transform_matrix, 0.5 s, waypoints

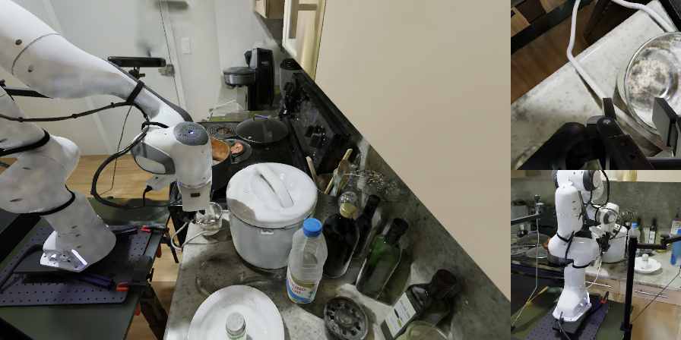R 385 1 78, -14 22 -96, 56 82 11, 36. Camera 556 -519 639, 2 80 -59, 100 -2 0
matrix: -0.815 0.562 -0.143 0.385 0.526 0.820 0.224 0.001 0.243 0.107 -0.964 0.078; gripper: 0.036

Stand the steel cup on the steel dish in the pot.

matrix: -0.814 0.562 -0.147 0.375 0.526 0.821 0.222 0.016 0.246 0.103 -0.964 0.021
